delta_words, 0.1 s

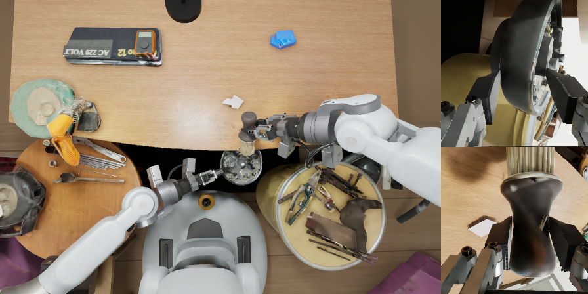R 111 624 101, -62 78 13, -70 -47 -54, 37. L 48 763 -27, 83 47 32, 44 -88 17, 47. Camera 871, 5 100 7, 100 -5 0

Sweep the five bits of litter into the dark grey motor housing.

R left 1 up 2 near 21 tipaway 0 close 37 L right 0 close 44
